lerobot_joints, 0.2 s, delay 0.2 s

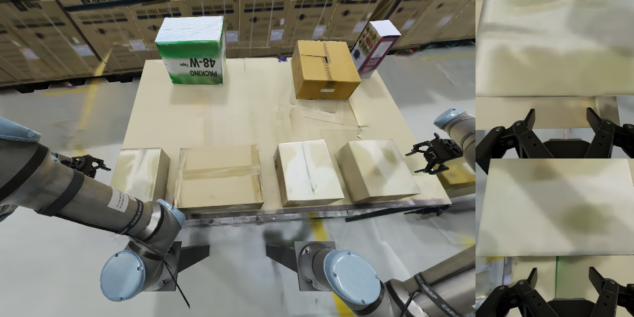R joints -136 -137 -71 -76 102 -141, 423 -852 138, -2 33 -95, 100 6 0, 88. L joints -26 -113 -117 -57 81 152, 349 621 128, 2 -33 -94, -100 -5 0, 87. Camera 82 -1 905, 44 0 -90, 0 -100 0
{"right_j1.pos": -136.1, "right_j2.pos": -137.4, "right_j3.pos": -71.4, "right_j4.pos": -75.9, "right_j5.pos": 102.3, "right_j6.pos": -141.1, "right_grip.pos": 100, "left_j1.pos": -25.8, "left_j2.pos": -112.6, "left_j3.pos": -116.7, "left_j4.pos": -57.4, "left_j5.pos": 80.9, "left_j6.pos": 152.3, "left_grip.pos": 100}

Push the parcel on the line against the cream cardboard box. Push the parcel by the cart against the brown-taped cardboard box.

{"right_j1.pos": -135.4, "right_j2.pos": -137.5, "right_j3.pos": -75.3, "right_j4.pos": -71.7, "right_j5.pos": 102.4, "right_j6.pos": -140.3, "right_grip.pos": 100, "left_j1.pos": -26.7, "left_j2.pos": -114.5, "left_j3.pos": -119.4, "left_j4.pos": -52.8, "left_j5.pos": 80.6, "left_j6.pos": 151.3, "left_grip.pos": 100}
